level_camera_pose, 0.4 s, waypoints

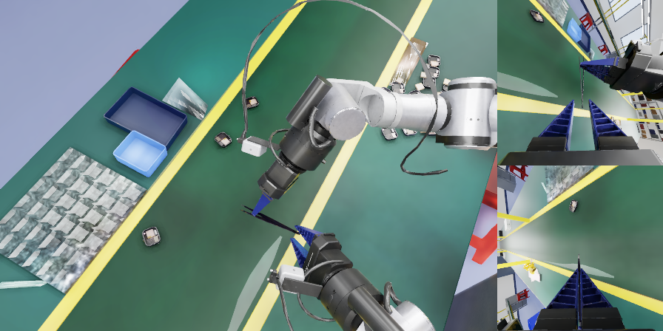R 13 787 351, -57 74 -35, 39 62 68, 6. L 96 784 295, -46 43 78, 25 -78 57, 31. Camera 925, 0 86 51, 100 0 0
R503697338443574465539562568006 L524696324454543578525422557031

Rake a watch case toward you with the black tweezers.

R503697338443574465539562568000 L524696324454542578525421557000
